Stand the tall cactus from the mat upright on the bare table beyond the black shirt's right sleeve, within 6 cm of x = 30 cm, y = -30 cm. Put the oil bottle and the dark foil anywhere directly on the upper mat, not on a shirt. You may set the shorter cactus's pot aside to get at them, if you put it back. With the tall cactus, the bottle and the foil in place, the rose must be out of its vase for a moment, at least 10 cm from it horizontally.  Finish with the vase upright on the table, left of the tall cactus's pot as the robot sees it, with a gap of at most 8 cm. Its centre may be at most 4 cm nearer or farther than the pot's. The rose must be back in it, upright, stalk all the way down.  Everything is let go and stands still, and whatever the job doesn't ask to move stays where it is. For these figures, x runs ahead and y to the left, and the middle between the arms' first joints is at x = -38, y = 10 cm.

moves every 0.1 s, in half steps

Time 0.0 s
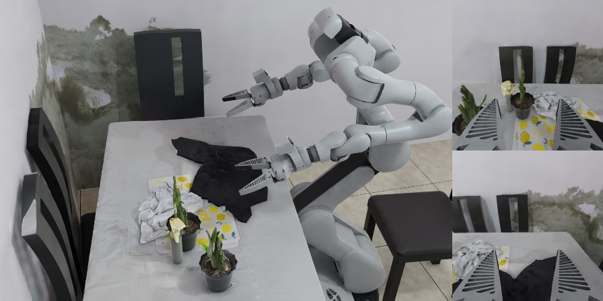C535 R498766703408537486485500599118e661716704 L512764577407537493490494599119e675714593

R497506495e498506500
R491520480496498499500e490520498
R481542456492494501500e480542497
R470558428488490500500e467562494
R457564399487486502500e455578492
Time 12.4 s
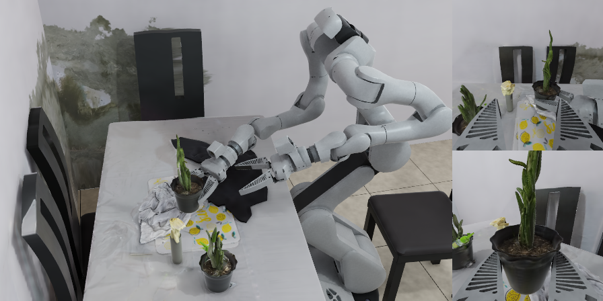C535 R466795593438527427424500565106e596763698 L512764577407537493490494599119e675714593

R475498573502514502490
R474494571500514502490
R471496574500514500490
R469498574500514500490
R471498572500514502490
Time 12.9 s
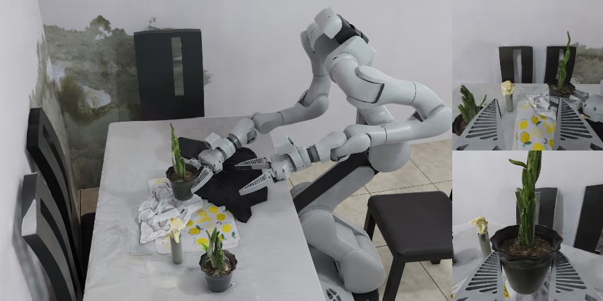C535 R460795611430527434432500573106e600763702 L512764577407537493490494599119e675714593

R471498574502514502490
R469494572502514502490
R469494572500514502490
R471498574500514502490
R471496572500514502490
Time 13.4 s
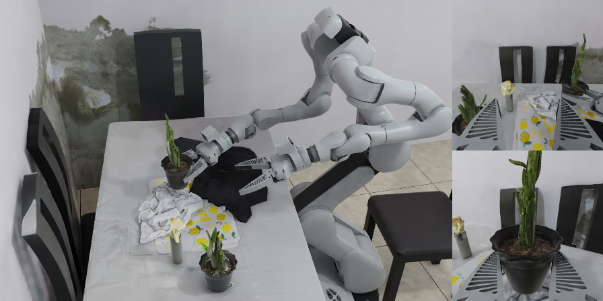C535 R453795628423527443441500580106e602762704 L512764577407537493490494599119e675714593

R469492572500514502490
R469492574502514502490
R469492574502514502490
R471496572500514502490
R471496574500516502490
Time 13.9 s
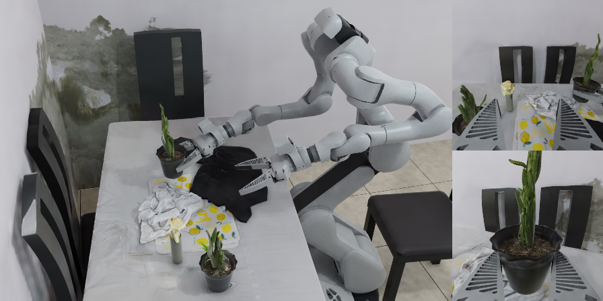C535 R447795644417527451449500586106e603762706 L512764577407537493490494599119e675714593

R471494572500514502490
R469494572500514502490
R469494574502514502490
R471494572502514502490
R471496574500514502490
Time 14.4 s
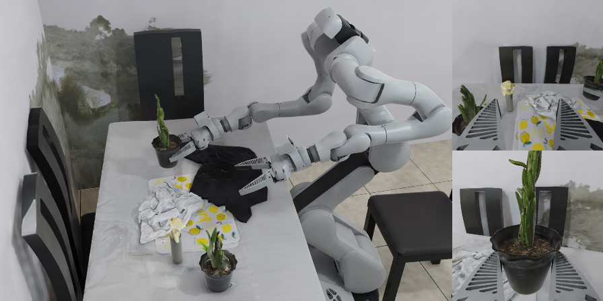C535 R439795663411527462461499592106e602763706 L512764577407537493490494599119e675714593

R469496574500516502490
R469494574502516502490
R467490571500514502490
R467492575500514502490
R469494574502514502490
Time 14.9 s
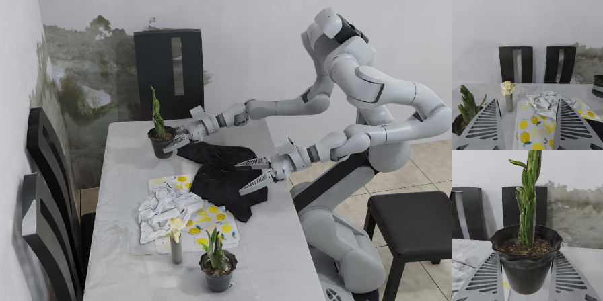C535 R433796680407527473472499596106e599763706 L512764577407537493490494599119e675714593

R469494574502514502490
R469492576500514502490
R469490576500516502490
R469492574500516502490
R469496574500514500490
